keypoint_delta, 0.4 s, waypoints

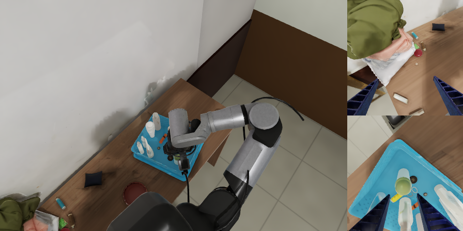R 2 944 347, 0 100 0, -98 0 -21, 53. L -485 859 -167, -26 59 77, 94 0 33, 103. Camera 1063, -1 87 50, 100 2 0

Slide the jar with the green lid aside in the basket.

R500549500504501502496501500
